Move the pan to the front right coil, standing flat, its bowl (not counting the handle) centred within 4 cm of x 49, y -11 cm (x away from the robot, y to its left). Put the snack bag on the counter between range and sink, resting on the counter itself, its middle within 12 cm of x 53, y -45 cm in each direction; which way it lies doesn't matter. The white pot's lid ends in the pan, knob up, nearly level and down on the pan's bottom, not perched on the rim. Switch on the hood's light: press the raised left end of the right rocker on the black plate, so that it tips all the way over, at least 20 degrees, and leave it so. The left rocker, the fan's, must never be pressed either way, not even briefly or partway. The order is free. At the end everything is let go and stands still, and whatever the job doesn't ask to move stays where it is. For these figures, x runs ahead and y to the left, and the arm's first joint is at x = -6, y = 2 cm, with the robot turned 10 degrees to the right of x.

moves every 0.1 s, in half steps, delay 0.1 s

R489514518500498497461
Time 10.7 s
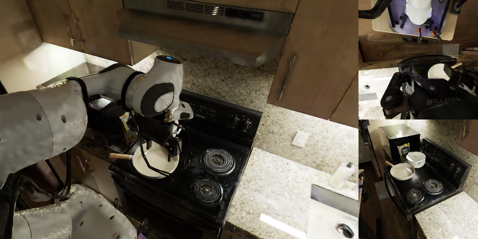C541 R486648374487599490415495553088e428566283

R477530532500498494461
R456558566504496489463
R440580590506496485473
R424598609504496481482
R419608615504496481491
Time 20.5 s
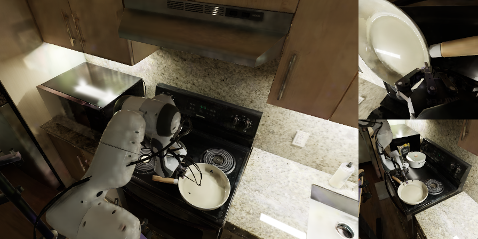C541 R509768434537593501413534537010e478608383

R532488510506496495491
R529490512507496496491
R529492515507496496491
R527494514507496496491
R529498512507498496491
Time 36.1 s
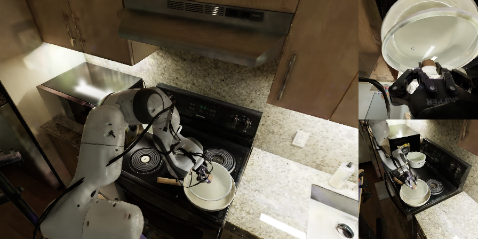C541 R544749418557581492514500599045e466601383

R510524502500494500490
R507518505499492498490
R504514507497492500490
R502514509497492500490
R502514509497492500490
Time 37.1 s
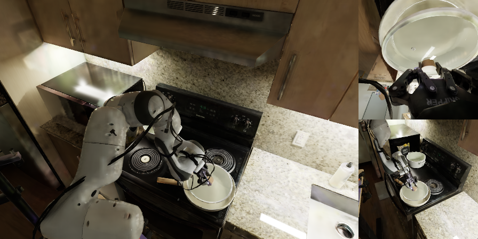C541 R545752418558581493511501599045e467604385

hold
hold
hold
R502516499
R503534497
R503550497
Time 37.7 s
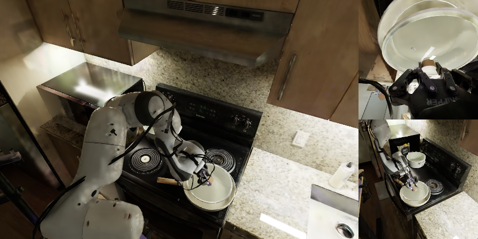C541 R545754418558581493511500599045e467607386

R505562496
R504562499
R506556500
R505546503e486554520
R504538505e481548518
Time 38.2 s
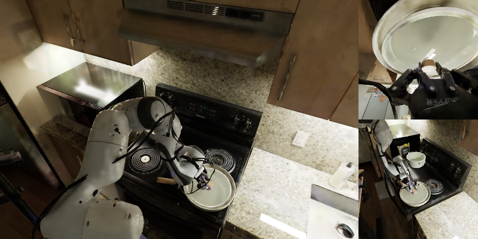C541 R545762417557582493511501599045e467613389

R504530505
R504526505
R503524503
R503520500
R504514499e485524507
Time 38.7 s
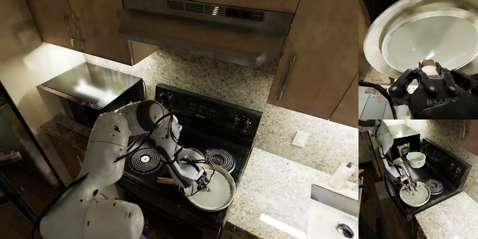C541 R545768418558581494509501600045e465620391

R503510497e485518507
R502508496
R499508496
R500508494
R499508493
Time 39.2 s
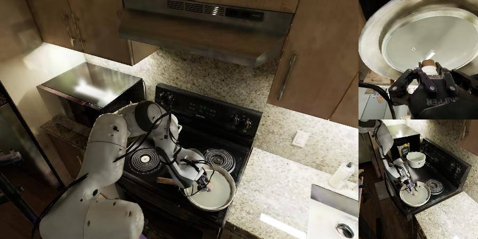C541 R546768418558581494510500599045e464621391

R499506493
R499506493
R499506493
R498504491
R498504491
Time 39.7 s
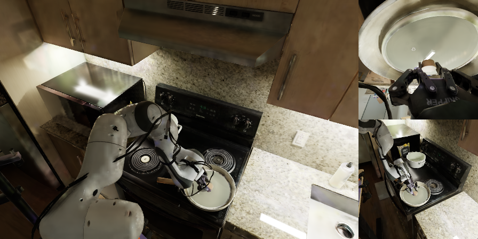C541 R546768418558581494511500599045e463622392

R498504494
R498504494
R498504494
R498504494
R498504494
R498504494
R498504494
R498504494
R498504494
R498504494
R498504494498502501519
R498504494498502501519
R498504494498502501519
R499502498501500502512
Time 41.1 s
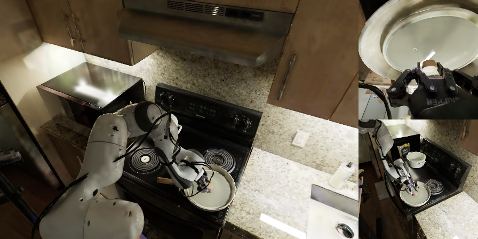C541 R546769417558581493511501599056e463622392

R498498507
R498498513
R498498513
R498498513
R498498513
R498498513
R499498511
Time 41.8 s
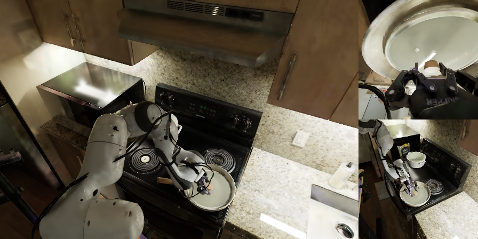C541 R546769416557581493511501599064e463622392

R501498507
R501472504
R504446502
R501404502
R497366497
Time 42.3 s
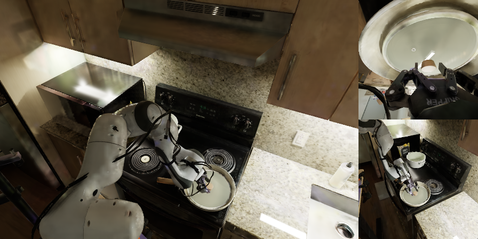C541 R546767419557582495511499599064e463620391

R471348506496494501482
R442344515493488504482
R400366537491478508485
R366392553489470512494
R347412564489466512500
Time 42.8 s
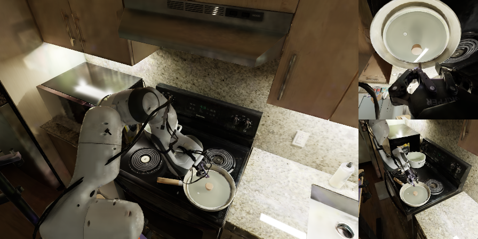C541 R540745428556583501503497600045e462601384

R345424568489464512500e466414445
R348430568488466510500
R354434569488466510500
R354438569488464510500
R355440567489462509500
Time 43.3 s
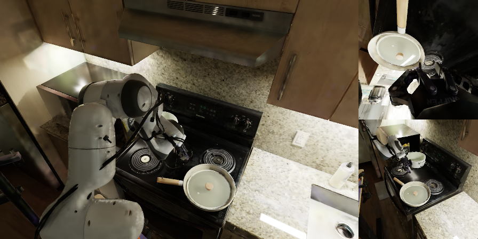C541 R512733448547587512478498598045e458588376

R358442568490458506500
R361446571493456504500
R361452574494452500500
R359456575497450497500
R355462573499446493500
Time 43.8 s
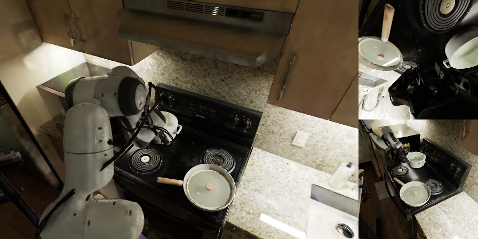C541 R483722466537590525451496587045e454583372

R352466573502442490500
R354472572505438488500
R356476572507438486500
R362484569508436485500
R364490571511436485500
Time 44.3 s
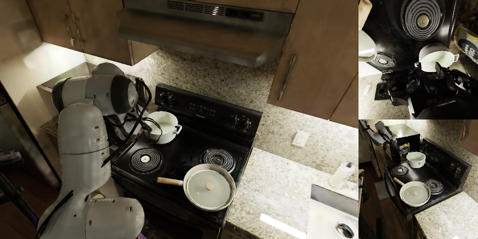C541 R455714480528586542423495563045e447583372

R365496573511436485500
R367500576511436485500
R363502579511438485500
R357506585513440484500
R357518585511452488500
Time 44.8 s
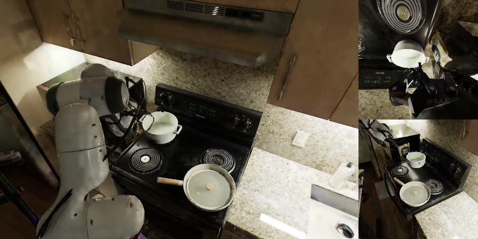C541 R429710493514581557404496529045e440587376

R357528585508464491500
R384536570505478493500
R410538558500488494500
R451532539500496494500
R477524525499498493500
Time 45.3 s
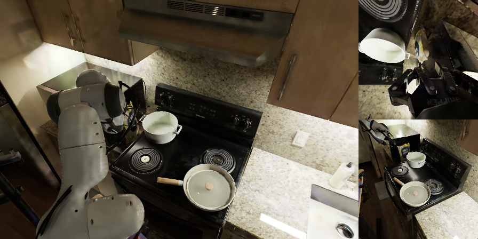C541 R406712504504578563401498510045e435597381

R494518515499500493500
R499516508498502494500
R501514504
R500516503
R498514501
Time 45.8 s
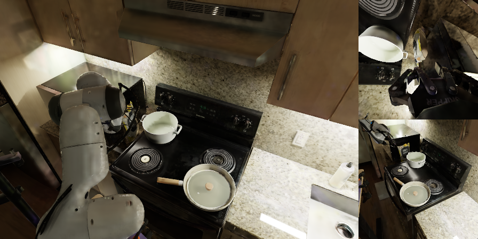C541 R405713507505577563400499509045e434600383

R497510500
R497506500
hold
hold
hold
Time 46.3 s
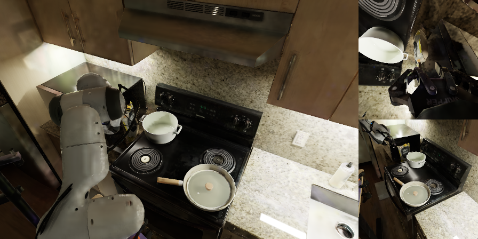C541 R404715507506578562400500510045e434601384

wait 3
R506518513502504499500
R510536528503510500500
R512554542504514499500
R513568552506514500500
R507566554504512502500
R504560554505508503500
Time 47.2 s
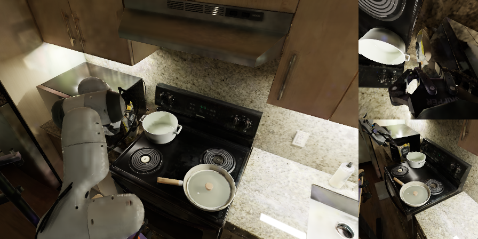C541 R407721511511578562401502515045e433607386

R503548550505504503500
R505538546
R508530540
R508524535
R506520529
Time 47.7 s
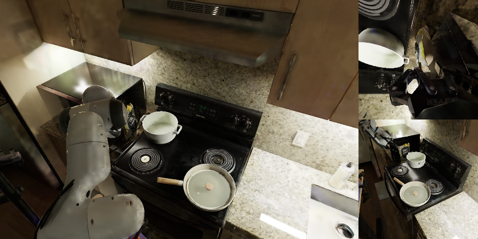C541 R407729517512577563402501518045e432618390

R505516525
R503512519
R500508513
R501504510
R501502507
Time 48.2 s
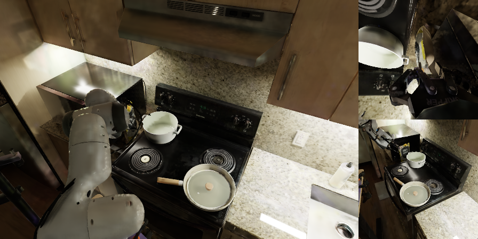C541 R408731520512576563402501517045e433622391

R502502506498500501460
R502502506498500501460
R504502505498500501460
R503502503501500502467
R501502502500500500476
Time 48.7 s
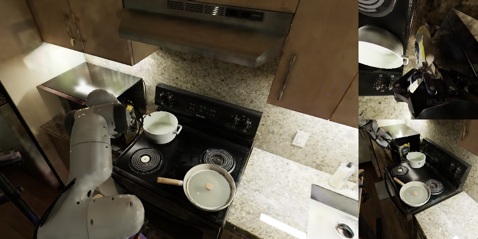C541 R408731521512577563402501518019e434623391

R497502500500500500481
R497502500500500500481
R499502498500500500481
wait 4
R496482495
R494462492
R491436489
R491412486
R492392481
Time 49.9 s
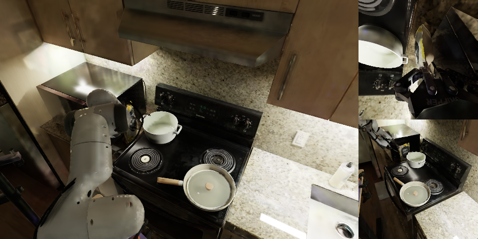C541 R407729521511576564402500518019e434622391

R494382474
R497370469
R497362463
R499356462
R499352459
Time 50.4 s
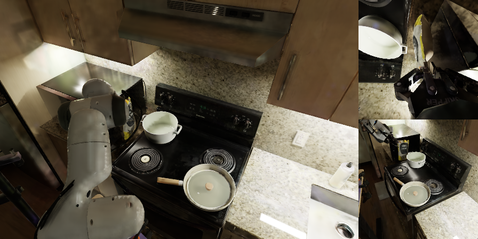C541 R405711522512575565402500518016e435610388

R499356456
R501362455
R502388456
R504412458
R507446462
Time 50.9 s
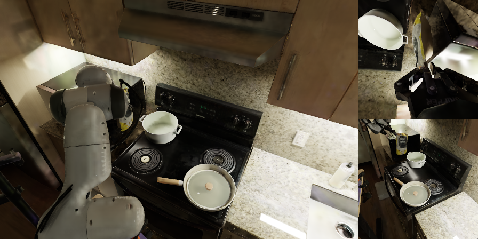C541 R403688520511576565402500518015e437597382

R508470467
R509482471
R511486473
R510486478
R509488482
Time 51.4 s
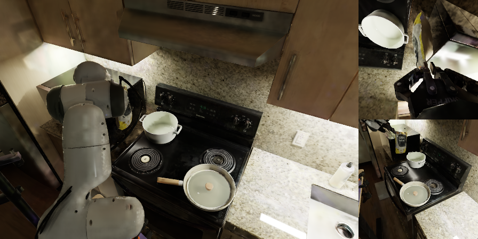C541 R403684518511576564402500517015e438592379

R505494488
R500500494
hold
R498504504
R498504507
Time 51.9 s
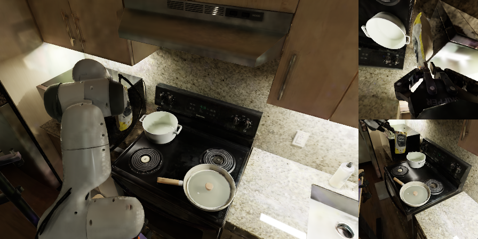C541 R404683515512577563402501518015e438590377

R498502507
R498502507
R498502507
R498502507
R498502507
R498502507
R498502507
R498502507
R498500507
R498500507
R498500504
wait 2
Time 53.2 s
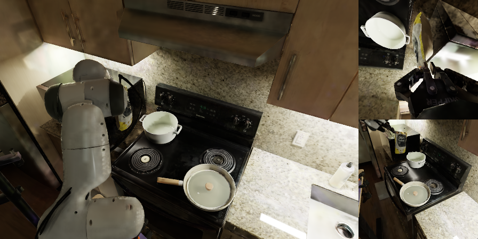C541 R404683516512577563402501518015e438590378

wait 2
R522492489500506500490
R546486480500512500490
R591472459500522500490
R631460439500532500490
R663454414500540500490
R679450396499546498490
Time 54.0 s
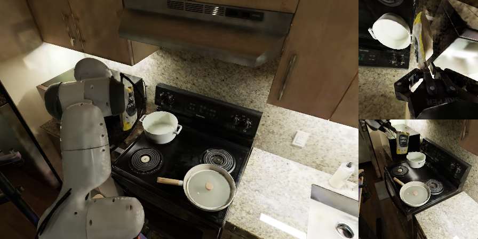C541 R414681515517576562404500527015e440587376

R684458383499550498490
R685466375499552498490
R684478373499556498488
R682488372499558498492
R679496374499560498500
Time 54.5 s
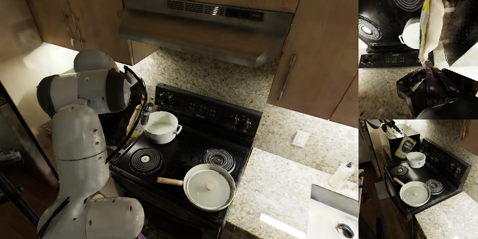C541 R447675502536576554417500556002e445576365

R675504375500560500500
R673508377500560500500
R500500500500500500500
R500500500500500500500
R474500509
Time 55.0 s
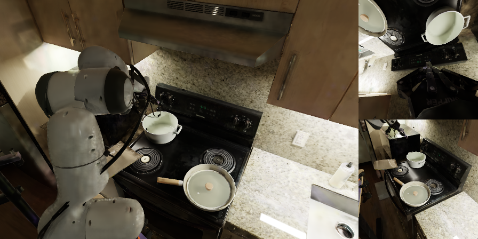C541 R472674490550576542435501576001e449571359

R499508496
R511510491
R511510491
R511510491
R511508491
R509508492
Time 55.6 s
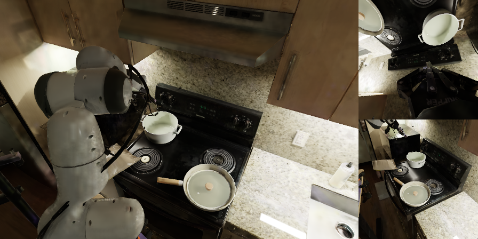C541 R469674491549576543433501575001e448572360

R508506494
R503504495
R500502494
R499500496
R499500496
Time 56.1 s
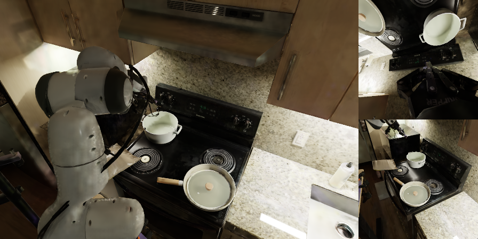C541 R470675491549576542434501576001e448572360

R498512486497504505540
R501526476495510510540
R502552453490522519540
R504572436488530526540
R502596412483542535540
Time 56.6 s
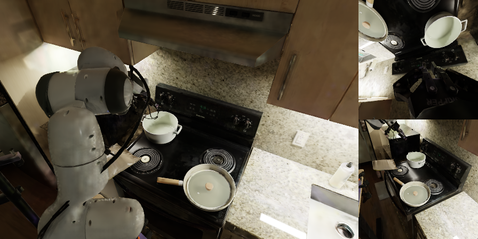C541 R471679487548580537440499580025e448572360

R497610395478550542540
R487616383475556545540
R479614376475558545540
R468606375475558545532
R462598375475560545524
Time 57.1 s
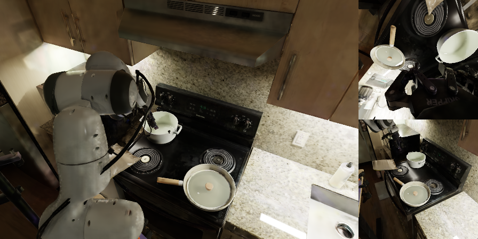C541 R470700467532594510470500596068e451573362

R453588377475562545515
R448580379475564545506
R440572383477564543500
R436566387477564543500
R431556394475566542500
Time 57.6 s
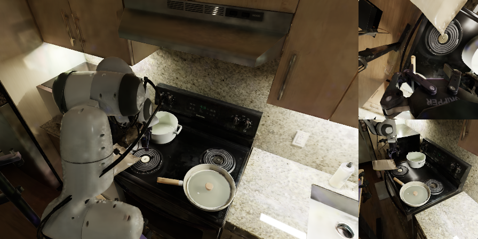C541 R461717444502599486509513599088e456575364

R426548397475566542500
R424540407474566540500
R422534414475568539500
R423526424475568539500
R422520430477570538500
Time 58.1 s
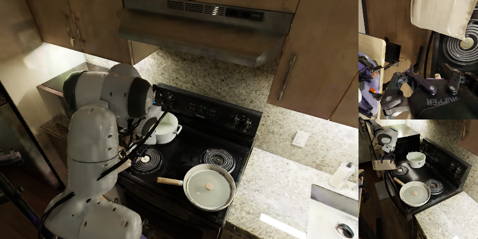C541 R447727426468592477541536584088e461576365

R424512441477570538500
R428508449476570536500
R432504460477570535500
R436502468479570534500
R444498477480570532500
